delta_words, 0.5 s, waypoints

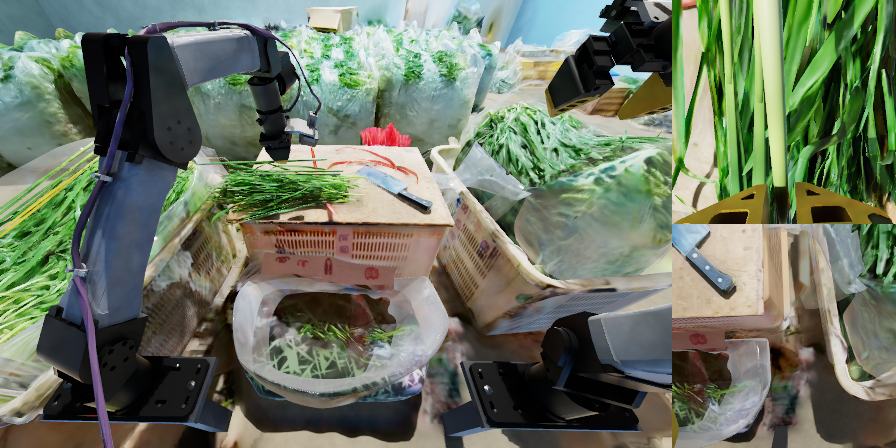R 356 106 343, 0 88 47, 100 2 -2, 93. L -135 299 558, 6 98 16, 9 16 -98, 7. Camera 801, 0 69 72, 100 -1 0

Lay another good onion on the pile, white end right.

R right 0 L right 31 down 31 away 7 cw 5 close 2
